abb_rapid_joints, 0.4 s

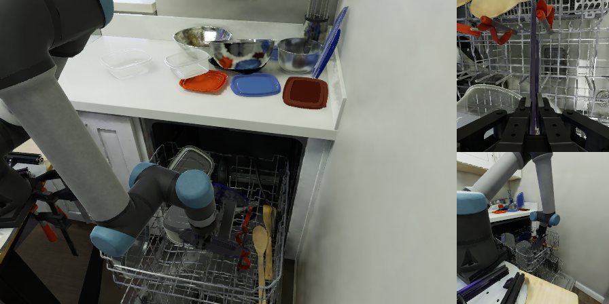R joints -205 -45 119 -161 -77 -10, 532 -43 -213, 6 23 -97, -26 -94 -23, 4. Camera 564 -537 521, 4 76 -65, 100 -6 -1
MoveAbsJ [-205.5,-45.4,118.8,-160.8,-76.7,-10.2], vmax, fine, tool0;
g_MoveTo 4.0;

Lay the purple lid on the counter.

MoveAbsJ [-206.4,-50.7,119.7,-156.2,-76.7,-11.2], vmax, fine, tool0;
g_MoveTo 0.0;
